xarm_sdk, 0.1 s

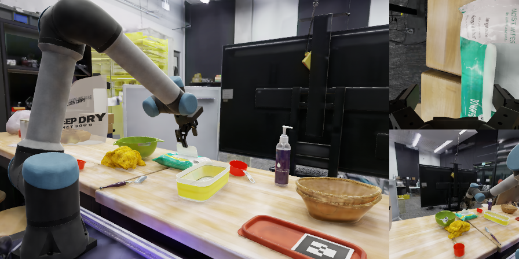R 642 -44 108, 47 -4 -88, -88 9 -47, 85. Camera -390 -574 308, 89 44 -13, 45 -90 2
arm.set_servo_cartesian([642.0, -43.5, 107.8, -151.9, 0.4, -95.8])
arm.set_gripper_position(848)

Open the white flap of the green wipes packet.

arm.set_servo_cartesian([676.7, -45.7, 110.3, -152.1, 0.4, -95.7])
arm.set_gripper_position(849)
